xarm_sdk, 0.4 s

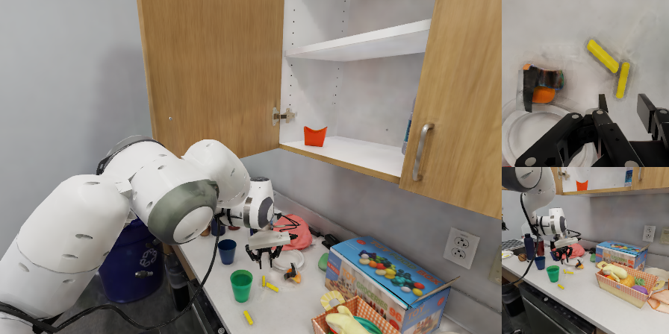R 584 302 80, 8 -1 -100, -96 27 -8, 35. Camera 248 -382 700, 36 88 -30, 93 -37 0
arm.set_servo_cartesian([583.8, 302.1, 80.2, -175.2, 0.5, -105.8])
arm.set_gripper_position(338)

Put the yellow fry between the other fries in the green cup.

arm.set_servo_cartesian([582.9, 307.8, 70.8, -180.3, -0.1, -114.4])
arm.set_gripper_position(331)
